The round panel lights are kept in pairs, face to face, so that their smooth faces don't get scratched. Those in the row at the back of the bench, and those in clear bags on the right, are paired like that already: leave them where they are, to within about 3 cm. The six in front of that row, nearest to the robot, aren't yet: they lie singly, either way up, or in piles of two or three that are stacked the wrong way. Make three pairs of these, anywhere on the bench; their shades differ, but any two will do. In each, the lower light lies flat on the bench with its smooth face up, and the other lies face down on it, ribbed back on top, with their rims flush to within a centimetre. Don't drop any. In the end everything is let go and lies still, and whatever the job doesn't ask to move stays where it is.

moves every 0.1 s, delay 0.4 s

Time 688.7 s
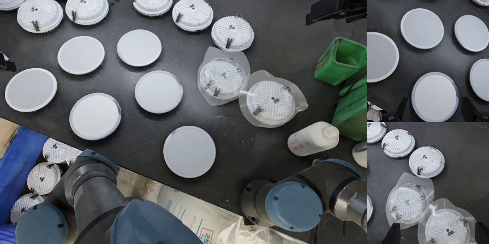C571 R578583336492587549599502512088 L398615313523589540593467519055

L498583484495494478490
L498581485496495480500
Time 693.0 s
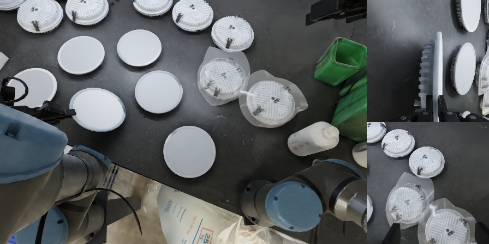C571 R578583336492587549599502512088 L414661311568562539554422531008

L454485515542528527492
L454487516542529529492
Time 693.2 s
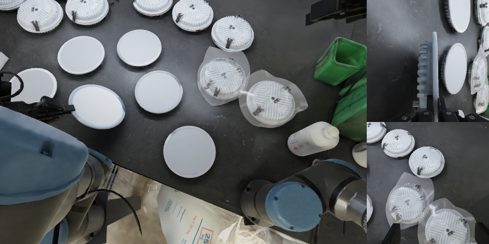C571 R578583336492587549599502512088 L414656312568562540556421527008

L452487516542529532492
L452487516541529533492
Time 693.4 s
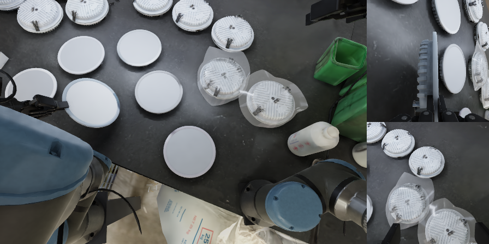C571 R578583336492587549599502512088 L408652314566561544568427500008

L452487515540528535492
L452488515539528535492
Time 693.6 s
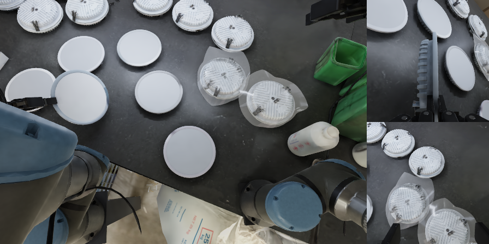C571 R578583336492587549599502512088 L399649317563561548577444469008

L452492515537528537492
L452496516536528538492
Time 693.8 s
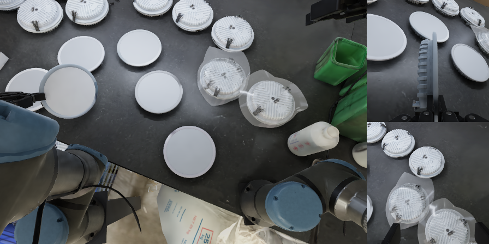C571 R578583336492587549599502512088 L391647320560561553578472444008

L452503516535528540492
L452506516534528541492
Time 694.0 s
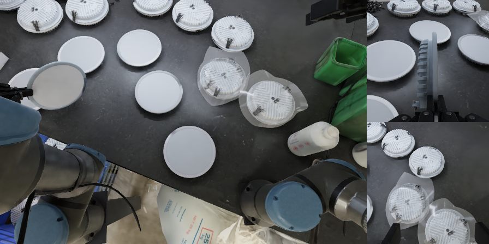C571 R578583336492587549599502512088 L382645323556560558569505428008

L453509515531527542492
L455510514529526541492
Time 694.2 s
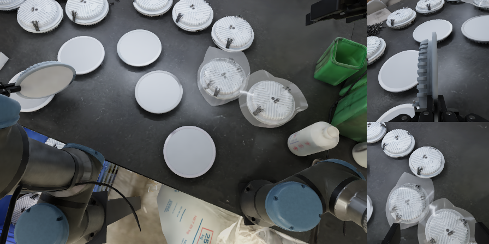C571 R578583336492587549599502512088 L374644325552559561550537422008

L466508510522519531492
L476506507515513521492
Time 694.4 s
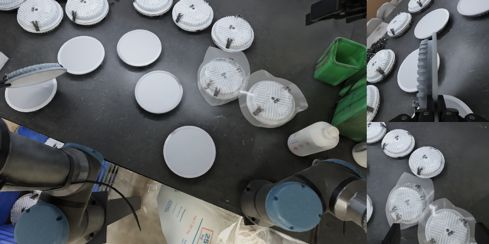C571 R578583336492587549599502512088 L365645328549558565523563426008

L489502503506505509492
L494501502503502504492
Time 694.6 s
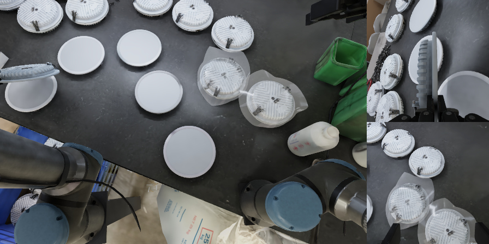C571 R578583336492587549599502512088 L359646330545558567501575434008

hold
hold
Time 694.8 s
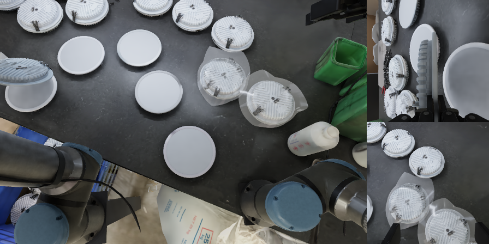C571 R578583336492587549599502512088 L352648332542557570476582448008

hold
hold
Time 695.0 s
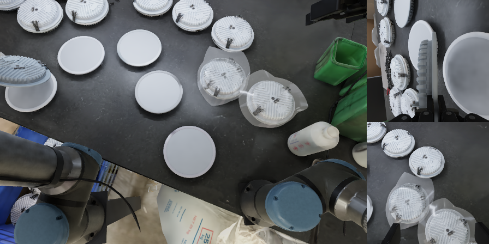C571 R578583336492587549599502512088 L351648333541557571472582450008

L501504499
L501509499
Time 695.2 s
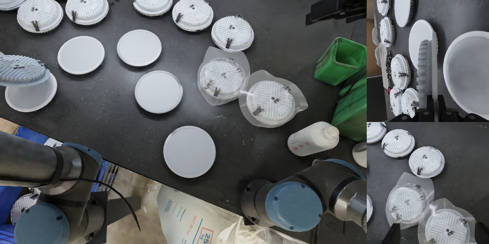C571 R578583336492587549599502512088 L351648333541557571472582451008

L500520497499500501492
L499529495
L496536489496500502492
L493538485494500503492
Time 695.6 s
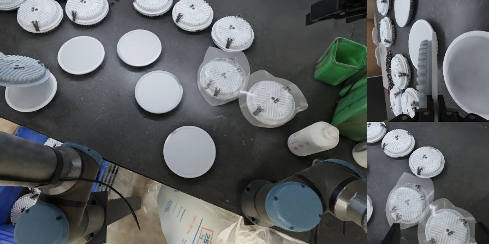C571 R578583336492587549599502512088 L351649333541557571472582451008

L491538483492500504492
L492539483492500504491
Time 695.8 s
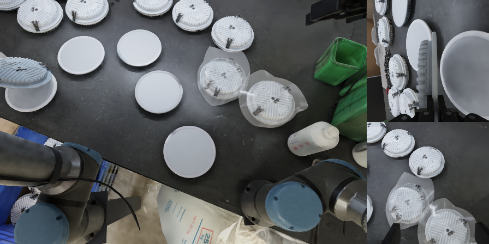C571 R578583336492587549599502512088 L351654332541558571471582450008

L493536486493500504490
L495534489493500503489
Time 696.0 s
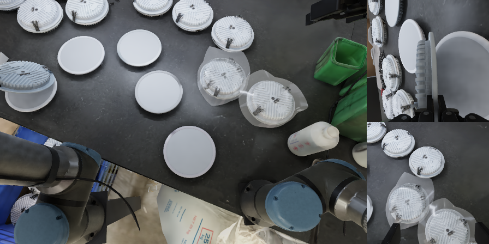C571 R578583336492587549599502512088 L350659330540559570470580449008

L497527493495500502489
L498522495497500501490
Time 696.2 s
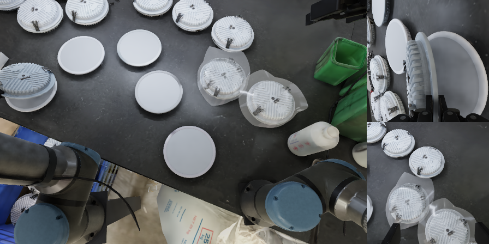C571 R578583336492587549599502512088 L348667327538565566468576444011

L500514498
L500509498
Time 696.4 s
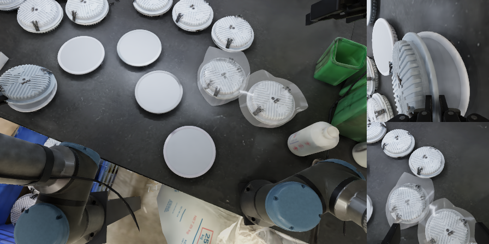C571 R578583336492587549599502512088 L347672325537568564466574441011

L500504499
L500502499
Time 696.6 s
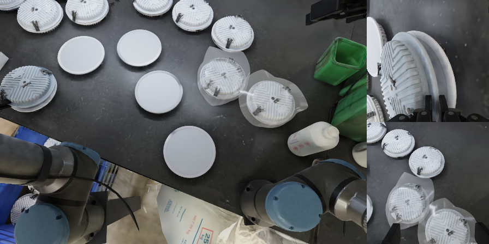C571 R578583336492587549599502512088 L346678324536570562465571439012

hold
hold
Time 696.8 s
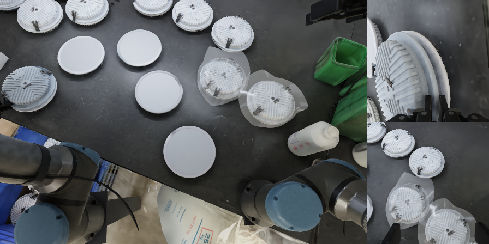C571 R578583336492587549599502512088 L346679324536570562465571439012

hold
hold
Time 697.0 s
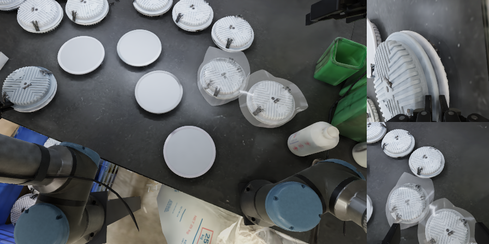C571 R578583336492587549599502512088 L346680323536570562465571439012

L500500499
L498499496500500500514
L497499494500500500512
L494491490500500500512
L492483488
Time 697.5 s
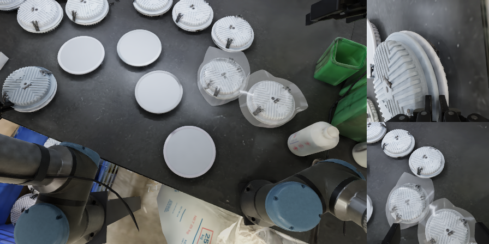C571 R578583336492587549599502512088 L346680323536570561465571439012

L501469493500498501500
L511462501500495500500
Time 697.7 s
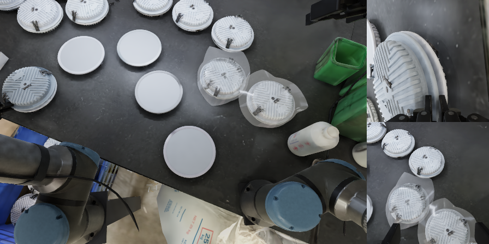C571 R578583336492587549599502512088 L346680322536570561465571439020

L535466520500490500506
L552476533500486500506
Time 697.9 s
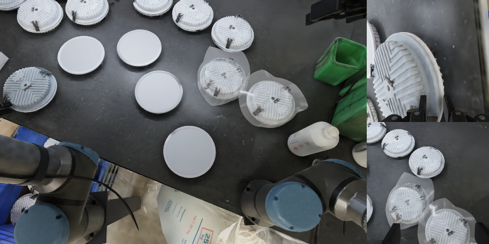C571 R578583336492587549599502512088 L344677320536570561465571439024

L567490544500483500509
L569496546500481500500
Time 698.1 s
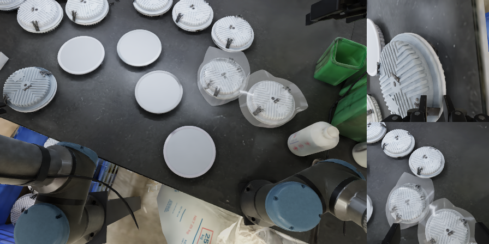C571 R578583336492587549599502512088 L346671320534571562466571438024

L570503547501481499507
L571505546500482500500
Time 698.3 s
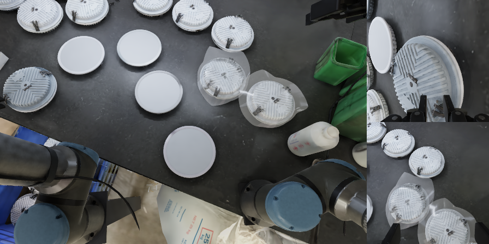C571 R578583336492587549599502512088 L354666325529571564471571435029

L567512543500483499505
L564517541500483500500
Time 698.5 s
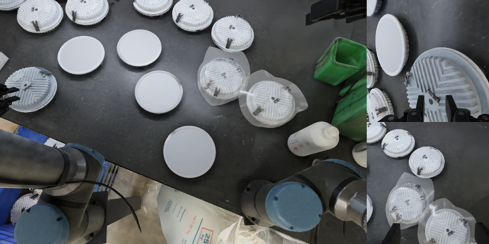C571 R578583336492587549599502512088 L366665333521571567479570432032

L547518530500487499500
L533515520500492500500
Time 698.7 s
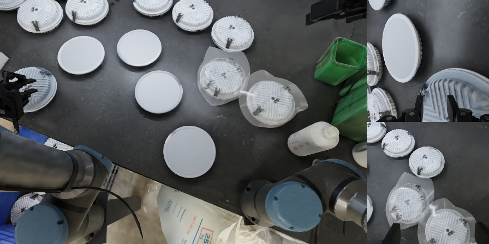C571 R578583336492587549599502512088 L378666342513571570487571431036

L513507509
L506503504
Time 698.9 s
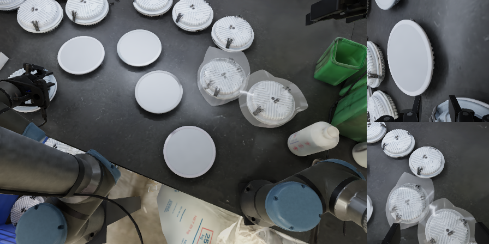C571 R578583336492587549599502512088 L390669349505571570495571429037

hold
hold
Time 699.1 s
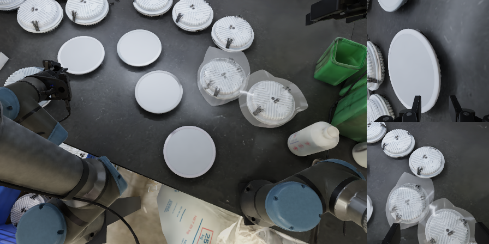C571 R578583336492587549599502512088 L396672353501571570499570429038

hold
L501504505
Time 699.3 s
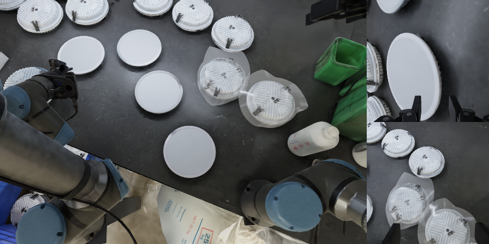C571 R578583336492587549599502512088 L398673354500571571500571429038

L501508509
L501519518
L501525524
L501525524
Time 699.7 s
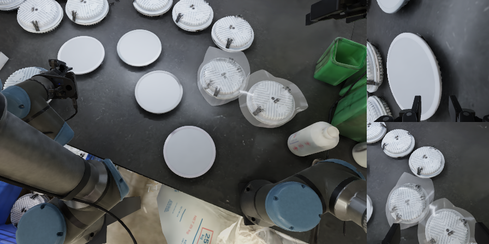C571 R578583336492587549599502512088 L398673355500571571500571429038

L501520520
L501512511
